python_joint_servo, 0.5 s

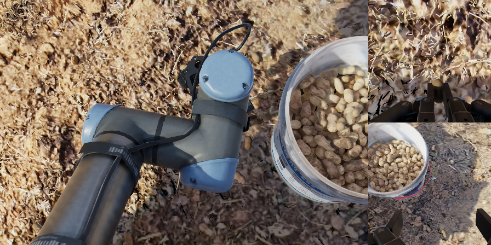R joints -72 -55 -112 -77 81 14, 378 -338 453, 47 -1 -88, 1 -100 2, 88. L joints -101 -124 -97 -50 90 -41, 597 27 37, 0 1 -100, 49 -87 -1, 13. Camera 369 57 953, 26 4 -97, 1 -100 -4
right.servo_j([-1.255, -0.957, -1.948, -1.339, 1.420, 0.245])
right.gripper.move(0.088)
left.servo_j([-1.761, -2.163, -1.686, -0.868, 1.577, -0.722])
left.gripper.move(0.013)

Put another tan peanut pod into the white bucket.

left.servo_j([-1.761, -2.116, -1.666, -0.931, 1.577, -0.722])
